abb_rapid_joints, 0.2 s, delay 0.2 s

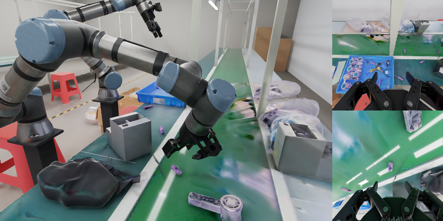R joints -89 -141 -54 -102 111 34, 687 -322 82, -43 34 -84, -61 -79 -1, 87. L joints -43 -52 -110 -85 69 41, 372 363 440, 50 2 -86, 3 -100 -1, 88. Camera 835 -917 477, -29 89 -36, 95 31 1
T_ROB_R: MoveAbsJ [-88.7,-140.9,-53.6,-102.0,110.6,33.8], vmax, fine, tool0;
T_ROB_R: g_MoveTo 87.3;
T_ROB_L: MoveAbsJ [-43.4,-52.2,-110.4,-85.2,69.5,40.7], vmax, fine, tool0;
T_ROB_L: g_MoveTo 87.6;

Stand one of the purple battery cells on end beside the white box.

T_ROB_R: MoveAbsJ [-89.0,-142.7,-52.1,-102.9,111.0,34.3], vmax, fine, tool0;
